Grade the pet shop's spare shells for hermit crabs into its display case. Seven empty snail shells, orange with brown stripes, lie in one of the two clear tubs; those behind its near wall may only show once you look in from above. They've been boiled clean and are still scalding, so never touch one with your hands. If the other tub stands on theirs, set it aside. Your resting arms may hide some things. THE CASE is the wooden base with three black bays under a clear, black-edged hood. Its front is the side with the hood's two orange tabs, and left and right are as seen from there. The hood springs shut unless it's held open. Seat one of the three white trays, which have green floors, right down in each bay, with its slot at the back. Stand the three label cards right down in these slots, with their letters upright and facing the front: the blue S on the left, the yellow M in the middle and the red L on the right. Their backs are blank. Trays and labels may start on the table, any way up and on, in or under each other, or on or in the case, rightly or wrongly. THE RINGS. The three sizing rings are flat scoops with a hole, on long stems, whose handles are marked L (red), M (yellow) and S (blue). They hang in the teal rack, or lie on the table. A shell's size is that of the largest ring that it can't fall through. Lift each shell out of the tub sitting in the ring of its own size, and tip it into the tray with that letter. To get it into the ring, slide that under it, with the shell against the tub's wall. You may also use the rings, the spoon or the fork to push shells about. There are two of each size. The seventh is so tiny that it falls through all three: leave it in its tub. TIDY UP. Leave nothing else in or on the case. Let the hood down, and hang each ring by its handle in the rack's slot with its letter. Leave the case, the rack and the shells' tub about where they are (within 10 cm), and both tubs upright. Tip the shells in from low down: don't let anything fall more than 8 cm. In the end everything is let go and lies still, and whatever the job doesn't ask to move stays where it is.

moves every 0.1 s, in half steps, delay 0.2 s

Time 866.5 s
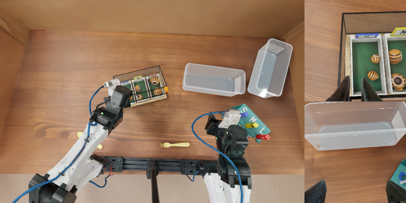C578 R576669271517563576598500478062 L464685297490581558598499519012

R500500500500500500500 L500500500500500500500
R500500500500500500500 L500500500500500500500
L503478518508498498500
L493466516518496501500
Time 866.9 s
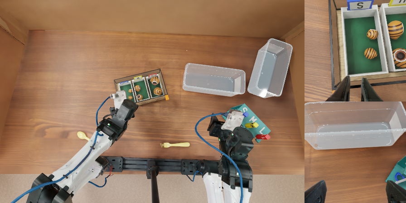C578 R577668271516563576598500480062 L469695289494583556599497514012

L479468513514492505500
L475466515514490507514
L475466513514490507500
L473466513514490507493
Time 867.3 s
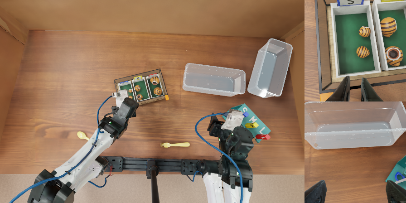C578 R577669271516563576598500480062 L471695290498582557599494512018

L473470513512490509486
L477478511510492509493
L482486509506494508500
L488488507504496506500
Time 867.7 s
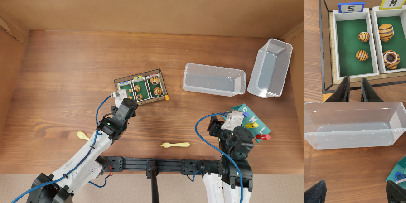C578 R577669271516563576598500480062 L470692291496579561599494514012

L492492506
L496492506
L500492506
L502494506
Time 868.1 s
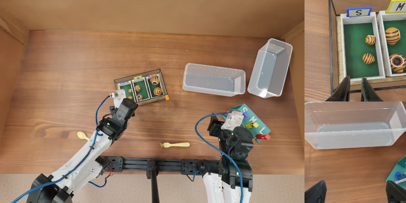C578 R577669271516563576598500480062 L468691291493578562599497516012

L502494504
L504494504
L504494504502500498539
L502496504502500498539
L502498502500500498518
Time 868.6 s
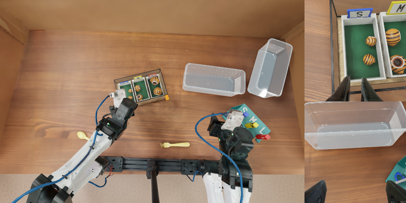C578 R577668271516563576598500480062 L468691291493578562599497516031

hold
hold
hold
L501504490504500500500
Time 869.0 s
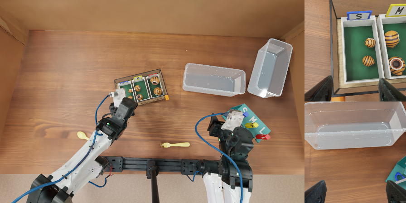C578 R577668271516563576598500480062 L468690292493578562599497516050

L499504482508498502500
L496510458518492507500
L489524432525488513500
L470522423527484515500
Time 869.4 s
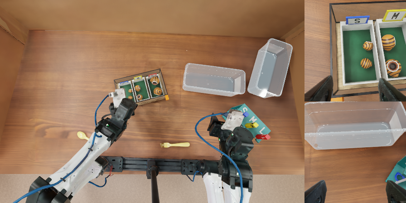C578 R577668271516563576598500480062 L469688291494575566599495515050

L450510430529478515500
L429490450525480511500
L414480460516484509500
L429484474508490508500
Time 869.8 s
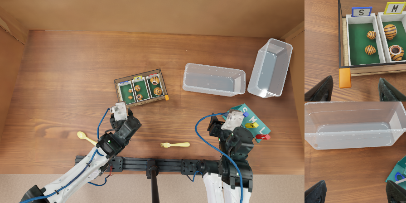C578 R577668271516563576598500480062 L466688279488564576598498518050

L429488484500496508500
L425492486493502510500
L423492484487508511500
L457502486488514509500
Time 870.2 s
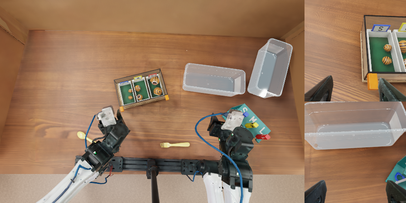C578 R577668271516563576598500480062 L453680277482558579596495526050

L468498492486520507500
L468494494486520505500
L464482496490518503500
L480478499492522500500
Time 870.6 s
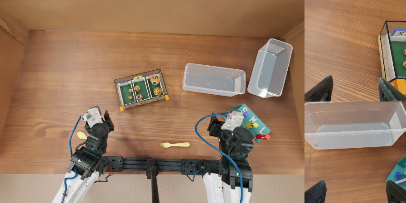C578 R577668271516563576598500480062 L441678275479561576596498527050

L494488500494522500500
L500490500494520498500
L500492500494518498500
L498490502496514498500
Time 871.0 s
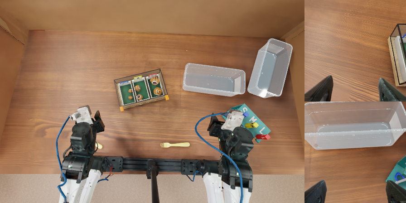C578 R577668271516563576598500480062 L435674275482563576597499524050

L500492502498514498500
L500496502496512498500
L500496502496512498500
L498496504496510498500
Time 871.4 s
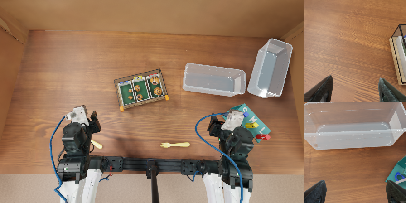C578 R577668271516563576598500480062 L432672274483563576597500522050

L500500504496510498500
L504504504496510496500
L508504502496508496500
L510506503496508496500
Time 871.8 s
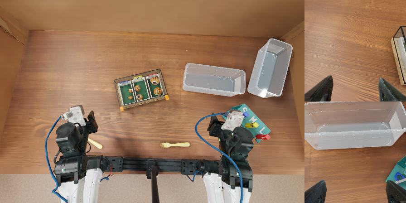C578 R577668271516563576598500480062 L430671274484563576598500521050

L510506503496506498500
L508506504498506498500
L508506504
L506504502
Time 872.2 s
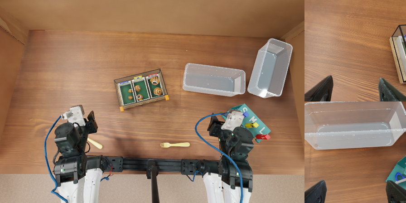C578 R577668271516563576598500480062 L431671274485564576598500519050

L504504502
hold
hold
hold
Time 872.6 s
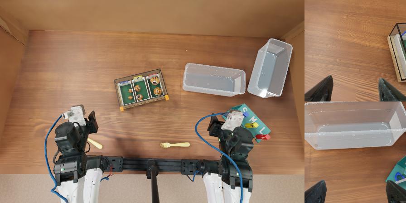C578 R577668271516563576598500480062 L432671275488564575599499517050

hold
hold
hold
hold
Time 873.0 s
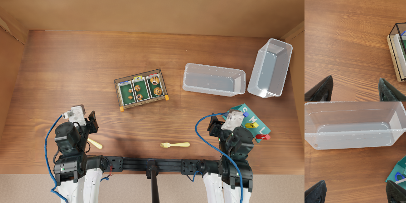C578 R577668271516563576598500480062 L432671275488564575599499517050

hold
hold
hold
hold
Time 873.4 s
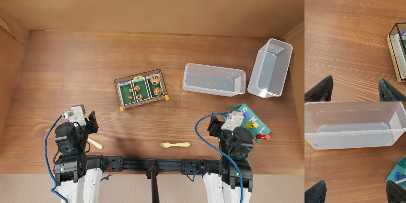C578 R577668271516563576598500480062 L432671275488564576599499517050

hold
hold
hold
hold
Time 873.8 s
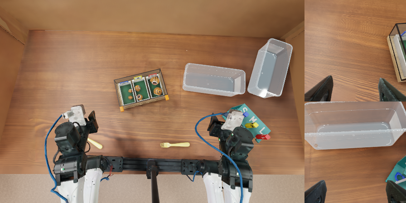C578 R577668271516563576598500480062 L432671275488564576599499517050

done
